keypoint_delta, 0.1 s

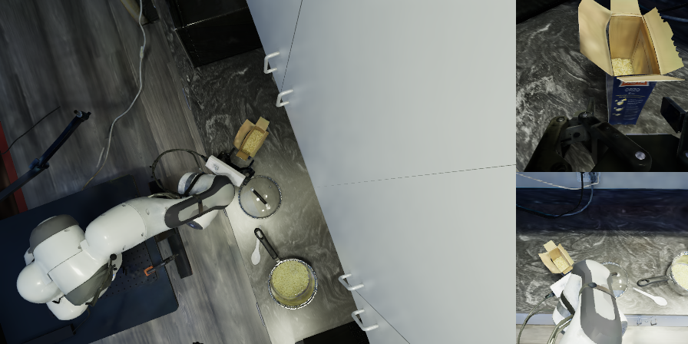R -53 1320 142, 43 57 70, 85 1 -53, 80. Camera 1404, 0 100 6, 100 0 0

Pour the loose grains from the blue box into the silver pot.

R512514518504500497496498502
